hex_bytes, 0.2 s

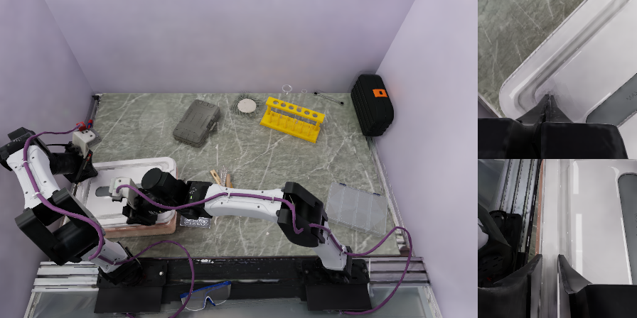R -285 783 282, -90 42 -10, -9 4 100, 17. L -418 787 426, 43 76 49, 77 -3 -63, 0. Camera 965, 2 86 52, 100 -2 0

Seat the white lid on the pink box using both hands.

7F07F07F7800800800FFF81381F7F68007F07F8FFF
